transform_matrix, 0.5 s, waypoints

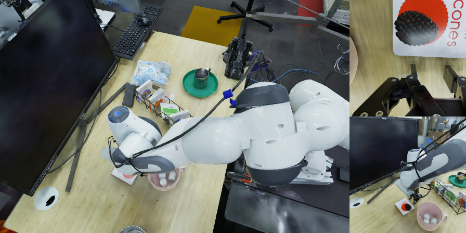R 601 186 15, 0 0 -100, 99 -16 0, 44. Camera 319 494 972, 17 -49 -85, -95 -32 0
matrix: 0.163 0.987 -0.004 0.601 0.987 -0.163 0.000 0.186 0.000 -0.004 -1.000 0.015; gripper: 0.044

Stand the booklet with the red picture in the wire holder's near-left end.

matrix: 0.125 0.992 -0.002 0.607 0.992 -0.125 -0.002 0.219 -0.002 -0.002 -1.000 0.012
